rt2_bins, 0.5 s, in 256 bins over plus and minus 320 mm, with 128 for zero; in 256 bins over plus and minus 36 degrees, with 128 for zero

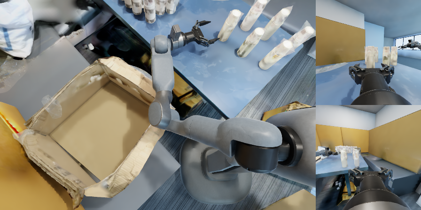R 305 -441 444, 89 39 -25, 41 -91 2, 103. L 581 175 374, 33 -94 -4, -95 -33 0, 103. Camera -23 470 1091, 28 0 -96, -1 -100 0

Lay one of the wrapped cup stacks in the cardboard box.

0 128 128 128 128 128 128 0 135 106 123 128 127 126 61
